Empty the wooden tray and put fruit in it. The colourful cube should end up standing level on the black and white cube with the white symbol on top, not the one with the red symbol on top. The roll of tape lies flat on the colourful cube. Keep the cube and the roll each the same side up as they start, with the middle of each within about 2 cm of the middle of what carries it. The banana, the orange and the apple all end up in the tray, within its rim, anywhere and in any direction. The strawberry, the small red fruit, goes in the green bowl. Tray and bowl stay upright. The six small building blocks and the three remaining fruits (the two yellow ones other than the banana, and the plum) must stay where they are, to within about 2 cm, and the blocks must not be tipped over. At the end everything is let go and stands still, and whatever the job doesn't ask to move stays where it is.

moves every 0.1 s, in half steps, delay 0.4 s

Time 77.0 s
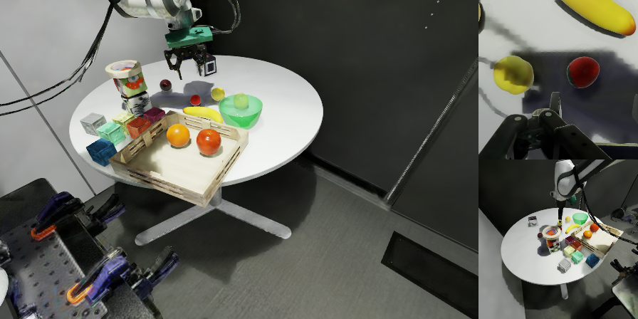C542 R456589460502600510406505467068e425485344

R505522509
R506520505
R507520503
R506520501
R506516505
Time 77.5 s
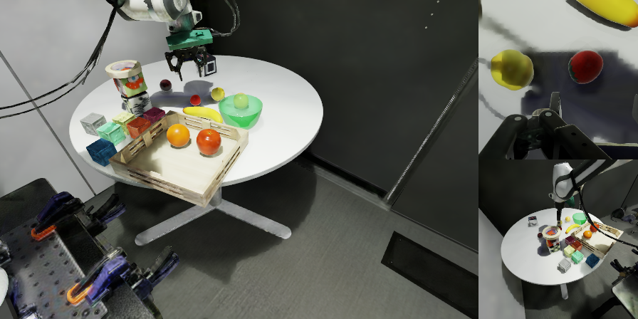C542 R456591463502600510406505467068e425489346

R506508507
R505500509
R504494506
R504494502
R503494499
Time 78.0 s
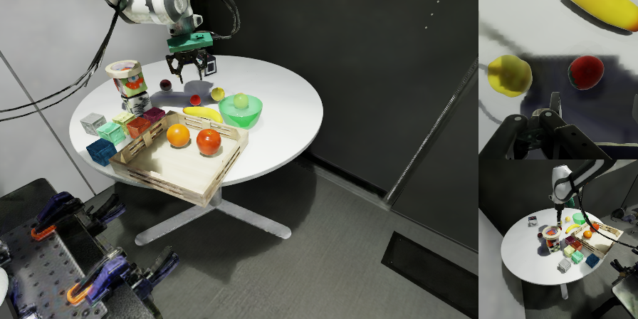C542 R456594463502600507406504467068e424491347

hold
R497500497
R497500497
R497500497
R497500497
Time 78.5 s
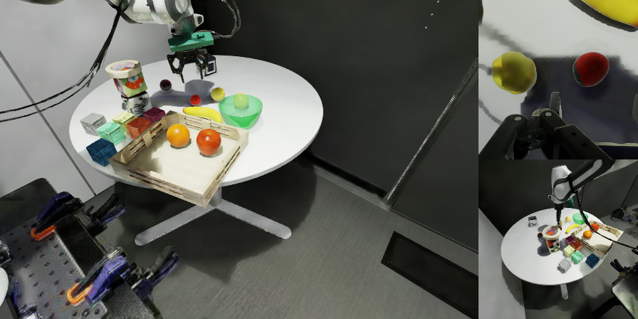C542 R457593464503600507405505468068e424493348

R498500495
R498500495
R498500495
R497500497
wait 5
R499518497
R500538496
R500562496
R504578502
R506568507
R506566511
